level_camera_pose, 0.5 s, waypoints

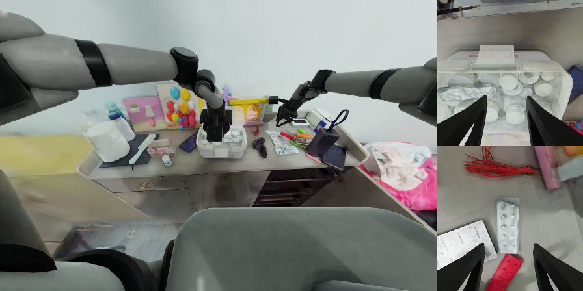R 302 380 528, -29 95 9, 31 0 95, 48. L -13 306 352, -1 100 7, -100 -1 4, 41. Base. Camera 452, -2 72 69, 100 2 0
R575595382471595509531500595048 L497577338499600507400499504041 B500500500

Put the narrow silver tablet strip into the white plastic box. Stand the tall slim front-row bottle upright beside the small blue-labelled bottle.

R569610383470595509531501595048 L497588338499600507400499504042
